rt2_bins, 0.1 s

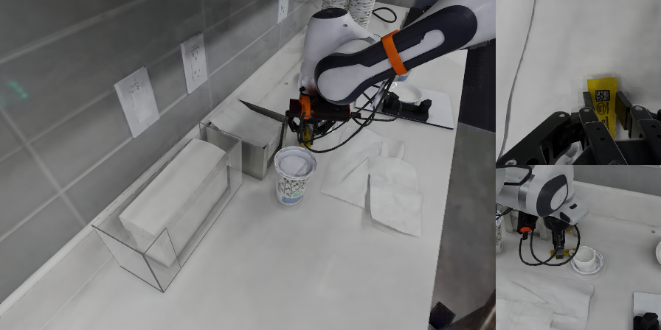R 653 75 13, -2 -2 -100, 73 69 -2, 27. Camera 269 606 584, 52 -43 -74, -62 -79 2

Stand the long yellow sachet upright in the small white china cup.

0 130 130 130 128 128 128 254
